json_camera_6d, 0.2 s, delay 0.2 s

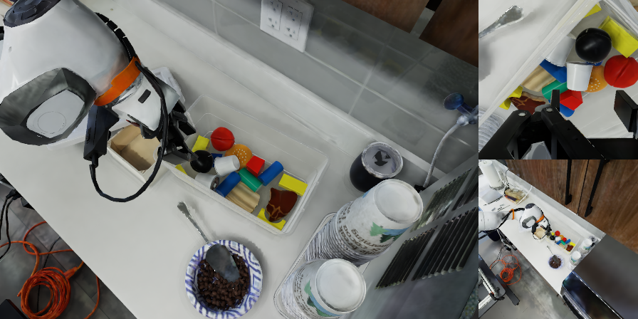R -96 -30 633, 37 40 84, -12 -87 47, 57. Camera 707, 0 -46 -89
{"arm": {"position": [-0.096, -0.030, 0.633], "rotation": [-0.922, 0.275, 0.273, -0.122, -0.875, 0.469], "gripper": 0.057}}

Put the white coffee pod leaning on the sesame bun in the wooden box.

{"arm": {"position": [-0.055, -0.039, 0.647], "rotation": [-0.920, 0.224, 0.322, -0.043, -0.874, 0.484], "gripper": 0.058}}
